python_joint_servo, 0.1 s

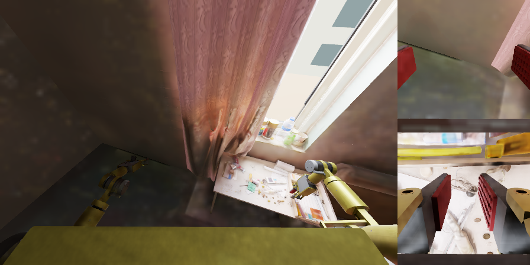R joints -81 68 -91 69 22 -79 -78, 387 -650 58, 0 1 -100, -95 32 1, 26. L joints -80 -91 106 -101 19 44 -22, 575 408 188, 76 -2 -65, 0 -100 2, 83. Torso joints 402. Base. Camera 58 0 973, 71 0 -70, 0 -100 1
right.servo_j([-1.419, 1.195, -1.590, 1.209, 0.387, -1.384, -1.366])
right.gripper.move(0.026)
left.servo_j([-1.389, -1.593, 1.842, -1.764, 0.334, 0.765, -0.382])
left.gripper.move(0.083)
torso.move(0.402)
base.move(0.000, 0.000, 0.000)

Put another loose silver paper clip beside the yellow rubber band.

right.servo_j([-1.427, 1.218, -1.600, 1.273, 0.361, -1.430, -1.321])
right.gripper.move(0.023)
base.move(0.000, 0.000, -0.001)
